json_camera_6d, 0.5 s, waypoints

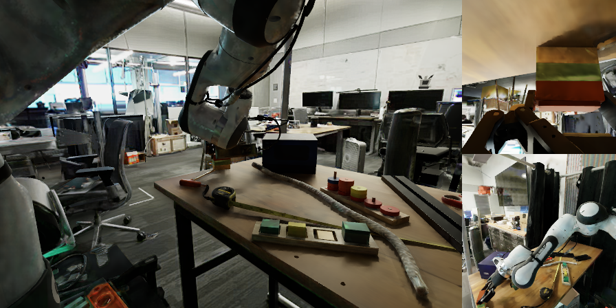R -38 7 945, -18 53 83, -96 8 -26, 64. Camera 259, -2 -98 -21
{"arm": {"position": [-0.038, 0.007, 0.945], "rotation": [0.203, 0.843, -0.497, -0.963, 0.080, -0.257], "gripper": 0.064}}

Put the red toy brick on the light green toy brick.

{"arm": {"position": [-0.038, 0.010, 0.945], "rotation": [0.210, 0.828, -0.519, -0.960, 0.074, -0.269], "gripper": 0.079}}
